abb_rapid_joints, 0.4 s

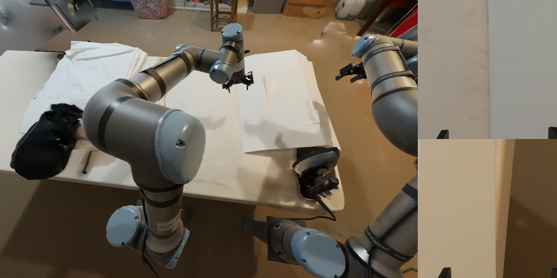R joints -107 -137 -54 -73 105 -20, 771 -599 137, 18 22 -96, 9 -97 -21, 88. L joints -105 -122 -78 -62 81 -22, 660 -56 142, 10 -19 -98, 9 -98 20, 88. Camera 78 3 769, 41 9 -91, 11 -99 -5
T_ROB_R: MoveAbsJ [-106.6,-136.8,-53.8,-72.8,105.2,-20.2], vmax, fine, tool0;
T_ROB_R: g_MoveTo 87.6;
T_ROB_L: MoveAbsJ [-104.8,-122.0,-78.4,-61.7,80.8,-21.6], vmax, fine, tool0;
T_ROB_L: g_MoveTo 87.6;

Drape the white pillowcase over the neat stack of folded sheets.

T_ROB_R: MoveAbsJ [-106.6,-136.0,-54.1,-73.0,104.9,-20.2], vmax, fine, tool0;
T_ROB_R: g_MoveTo 87.1;
T_ROB_L: MoveAbsJ [-105.0,-121.3,-78.4,-62.0,81.0,-21.8], vmax, fine, tool0;
